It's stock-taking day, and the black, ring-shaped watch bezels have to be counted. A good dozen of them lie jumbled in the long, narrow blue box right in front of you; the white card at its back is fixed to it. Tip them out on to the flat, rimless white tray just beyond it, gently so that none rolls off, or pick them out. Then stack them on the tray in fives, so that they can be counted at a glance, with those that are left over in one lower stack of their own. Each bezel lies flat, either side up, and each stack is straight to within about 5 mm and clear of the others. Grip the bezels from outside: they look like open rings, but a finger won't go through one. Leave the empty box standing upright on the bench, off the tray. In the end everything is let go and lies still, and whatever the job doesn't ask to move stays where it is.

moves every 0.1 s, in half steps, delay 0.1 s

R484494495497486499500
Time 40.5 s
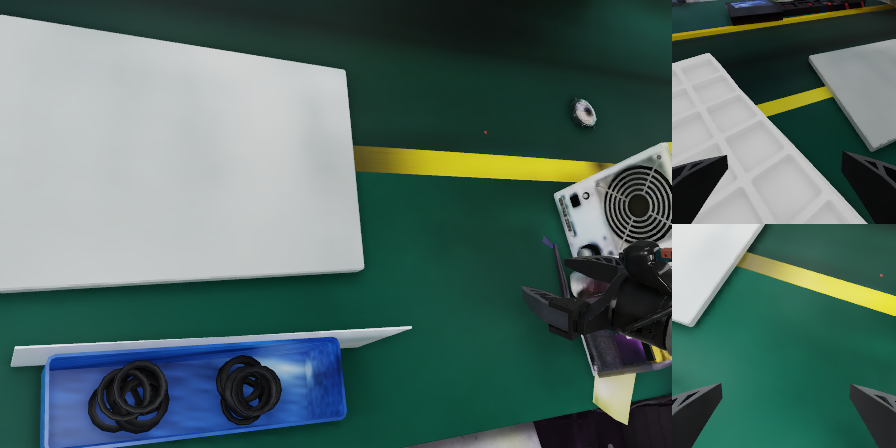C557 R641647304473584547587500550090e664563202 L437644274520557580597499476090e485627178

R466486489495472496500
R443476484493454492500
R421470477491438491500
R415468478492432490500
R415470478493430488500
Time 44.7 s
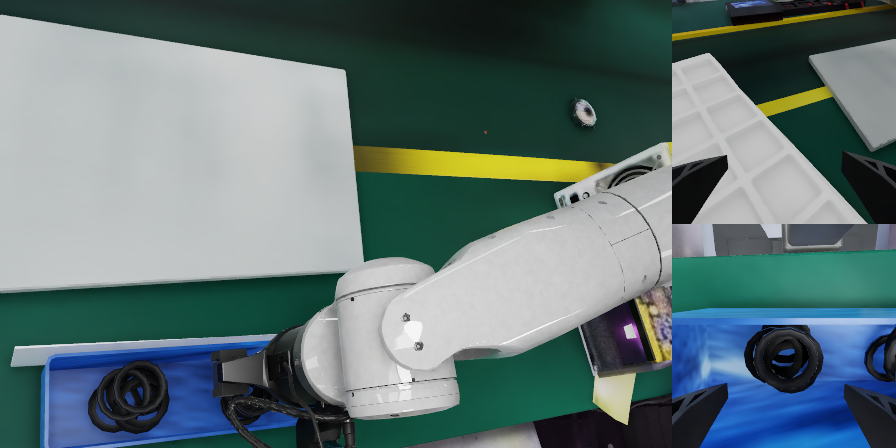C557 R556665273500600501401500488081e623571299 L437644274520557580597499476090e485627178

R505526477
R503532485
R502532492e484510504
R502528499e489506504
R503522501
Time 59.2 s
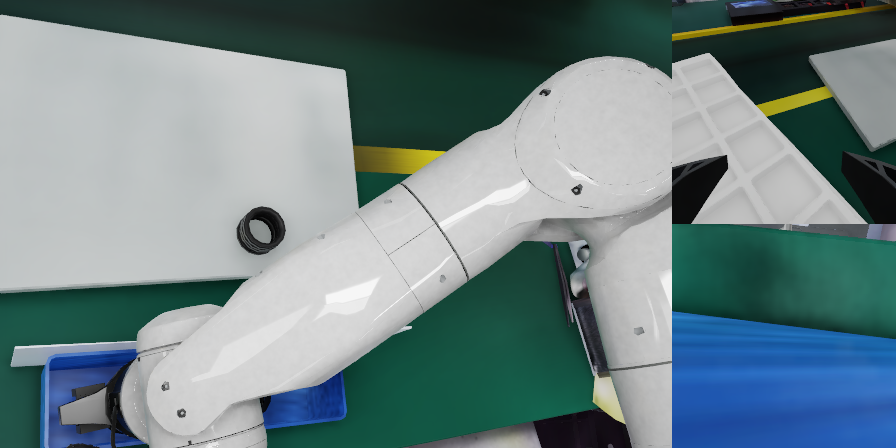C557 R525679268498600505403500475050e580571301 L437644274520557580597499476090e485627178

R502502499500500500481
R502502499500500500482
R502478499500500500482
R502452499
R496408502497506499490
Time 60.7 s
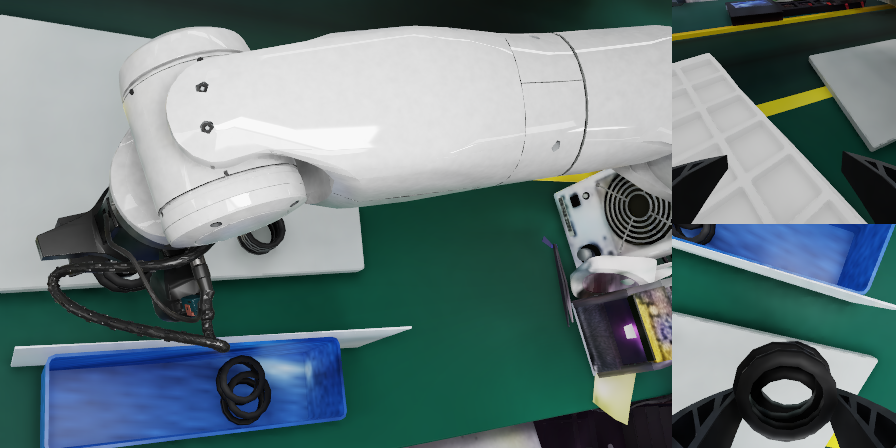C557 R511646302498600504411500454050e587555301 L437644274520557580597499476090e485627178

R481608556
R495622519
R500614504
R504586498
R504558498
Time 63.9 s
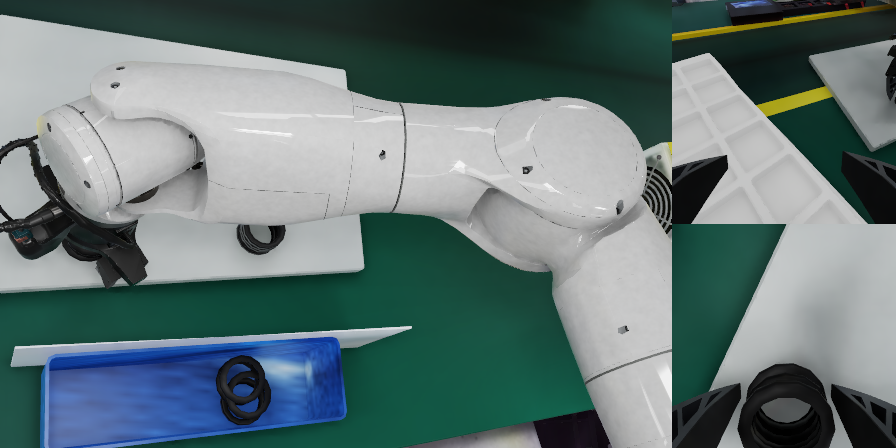C557 R510676307500600500439500579083e584582301 L437644274520557580597499476090e485627178

R501444502500500500507
R512406505500478500500
R528380505500454500500
R550378495503442501500
R566390479503438501500
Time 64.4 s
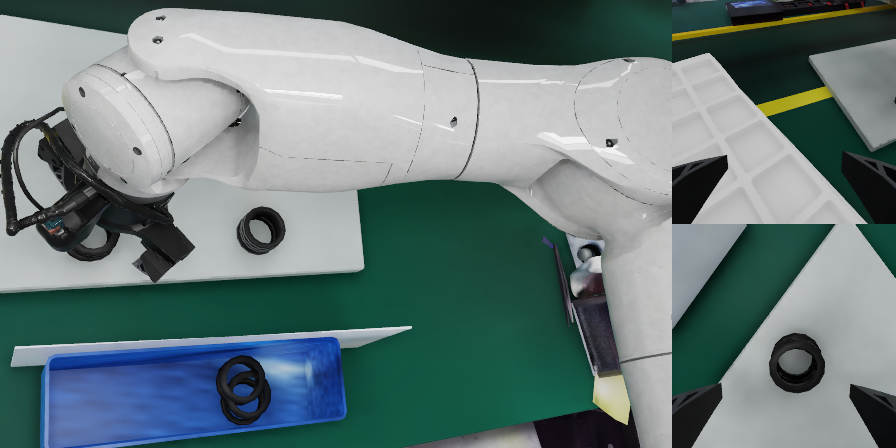C557 R516653306500600499419501559089e591568303 L437644274520557580597499476090e485627178

R586432448501440502500e584416495
R596470426503444501500e587434488
R608494411501446497500
R605498408500450500500
R600506413500450500500
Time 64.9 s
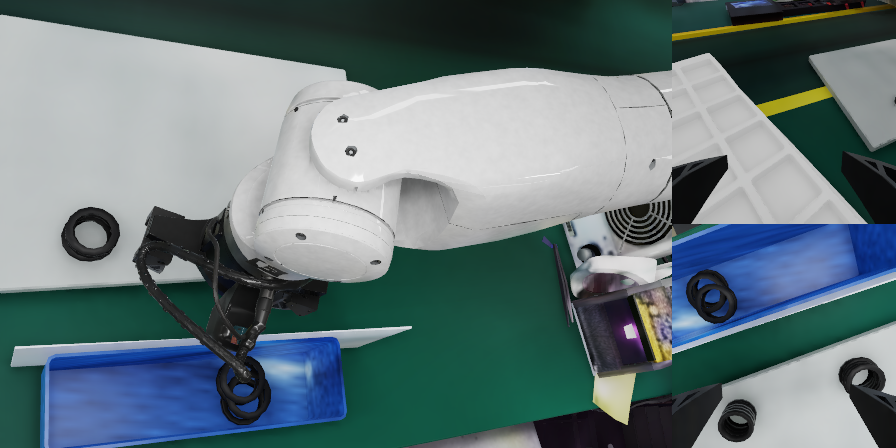C557 R540644287500600500401500511089e610554301 L437644274520557580597499476090e485627178

R598514412500446500500
R566562438500468500500
R538608465499492498500
R522602479
R512576489
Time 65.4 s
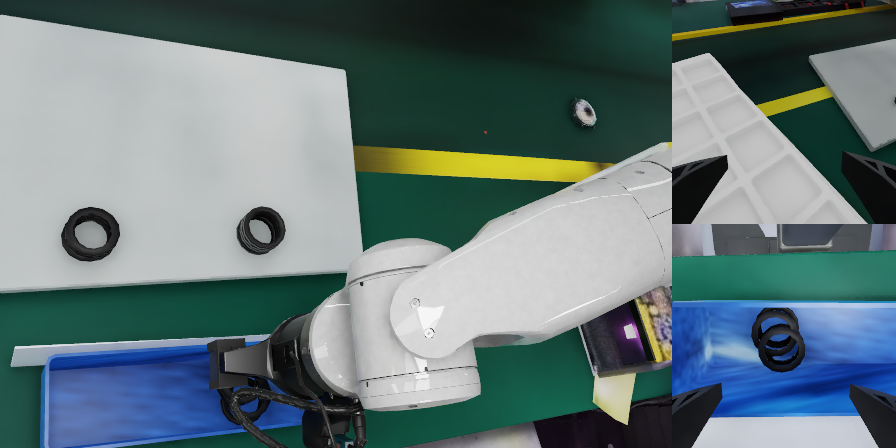C557 R554661274500600500401500487089e619557300 L437644274520557580597499476090e485627178

R502540499
R502512499
hold
hold
hold
R501508497503508501485
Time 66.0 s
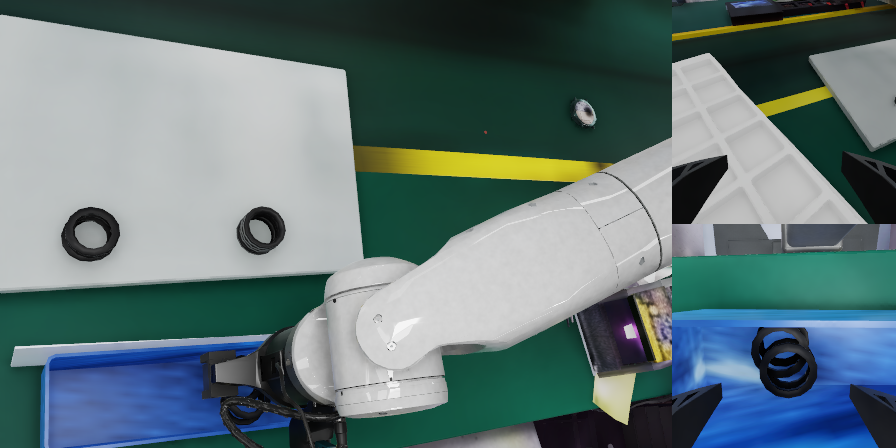C557 R555665274500600500401500487089e616562302 L437644274520557580597499476090e485627178

R502516492507516501485
R504532486507514501492
R503544485504512500500
R506552490502508499500
R503552496
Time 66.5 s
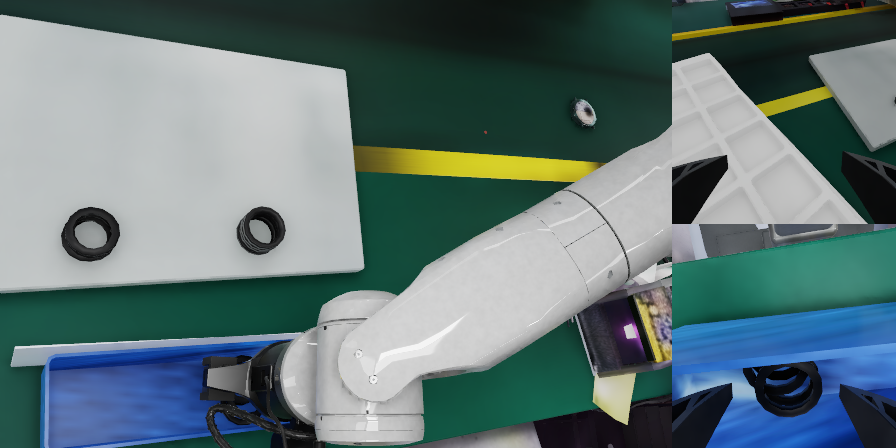C557 R555674272499600506400499500075e613567303 L437644274520557580597499476090e485627178

R504532500499500498460
R503512501499500498460
R500502500500500500470
R500502500500500500481
R500502500500500500481
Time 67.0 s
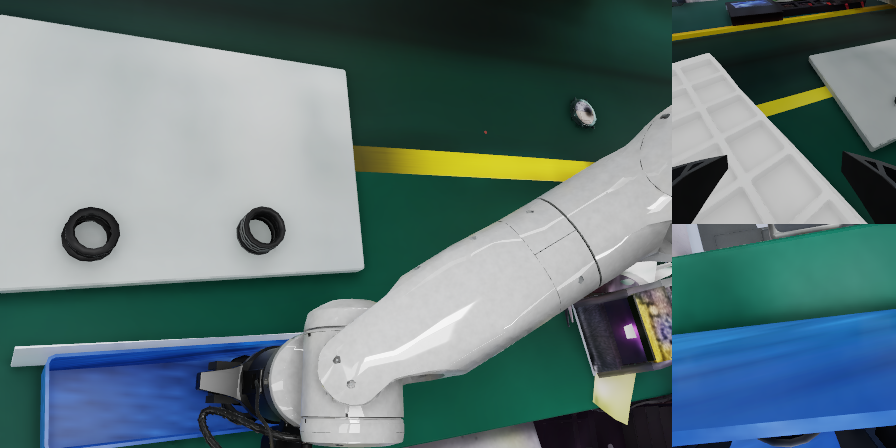C557 R555678272500600506400500500051e612570303 L437644274520557580597499476090e485627178

R499502498500500500481
R499478498
R502454499498498501490
R499408503496492502490
R499378503496488500490
R491364509496486502490
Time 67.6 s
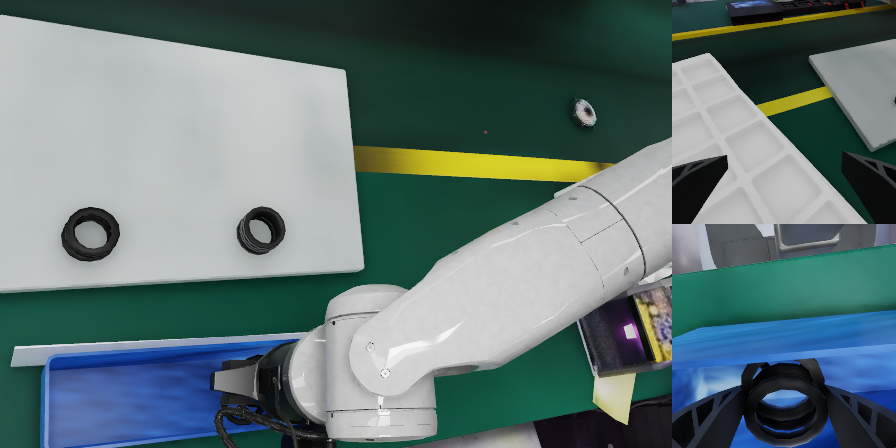C557 R556661271501600502400501495051e616562301 L437644274520557580597499476090e485627178

R490364515496486502490
R465410561502478504490
R442456603505472504490
R437486622506474503490
R436498624508474502490
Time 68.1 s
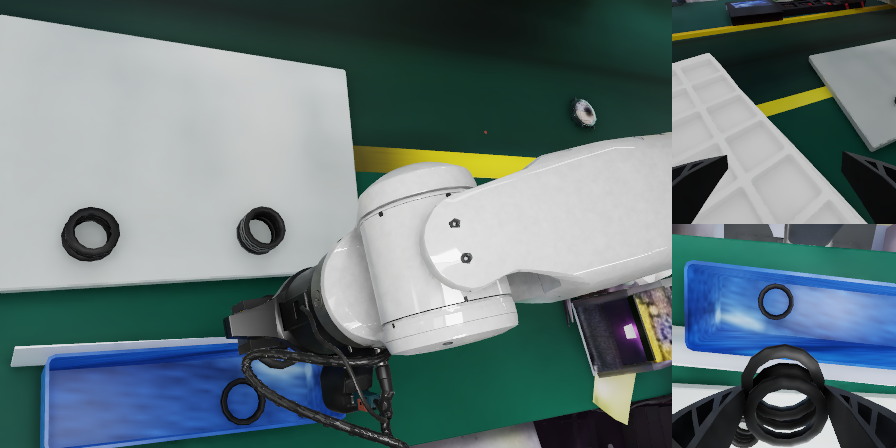C557 R546642288499600502404499472051e619551298 L437644274520557580597499476090e485627178

R437518617505472502490e447506516
R438532614505468502490
R460574584504482500490
R474608553
R494624517
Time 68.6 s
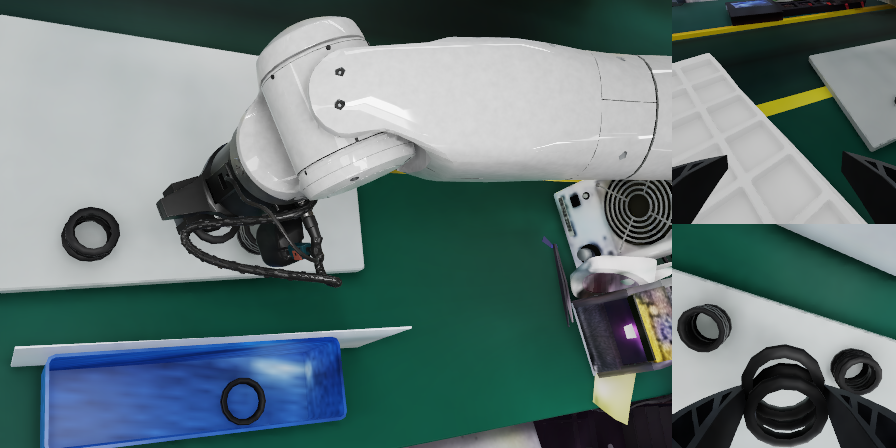C557 R533656312496600506411499454051e608557302 L437644274520557580597499476090e485627178

R499616503
R503586496
R503558496
R501528502499500498540
R502512499499500498540
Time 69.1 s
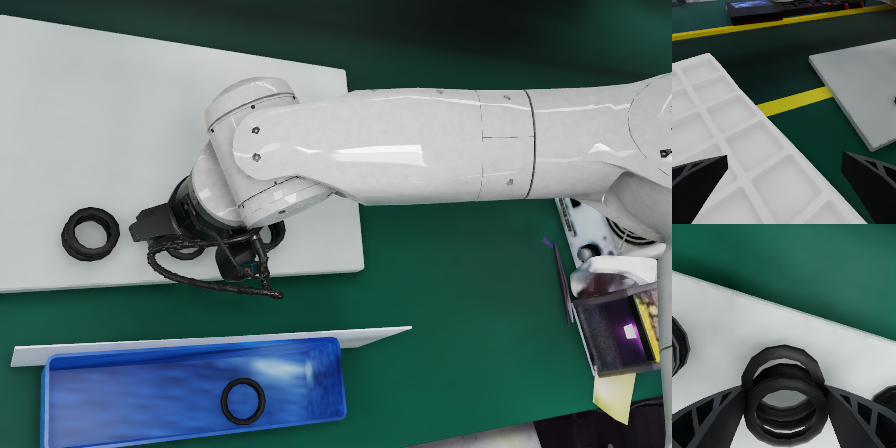C557 R533676313498600505411500454060e602569304 L437644274520557580597499476090e485627178

R500502500500500500530
R499502498500500500511
R500500500
hold
hold
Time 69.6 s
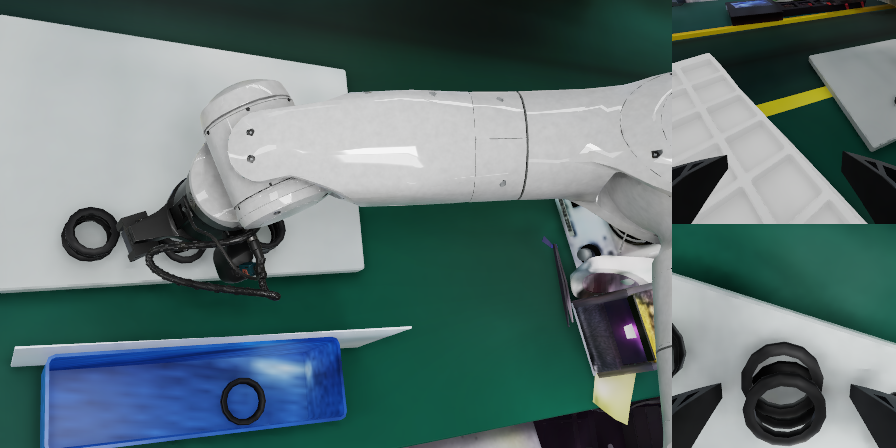C557 R533676313498600505411500454090e603568304 L437644274520557580597499476090e485627178

hold
R500478500
R500454500
R504414503500506500500
R510386501498514501500
R517378489499518503500
R525384475498520501500
